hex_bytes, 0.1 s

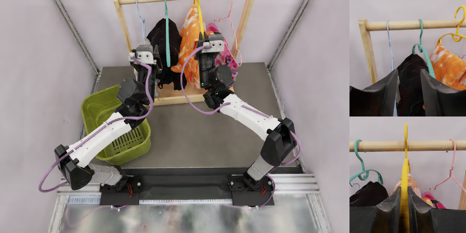R 83 467 606, -5 -50 86, 100 3 8, 9. L -103 455 532, 5 -41 91, 100 0 -5, 37. Camera 973, -3 87 49, 100 4 0

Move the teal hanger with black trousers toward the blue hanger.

7C88047F7800800800FFF800800800800800800915
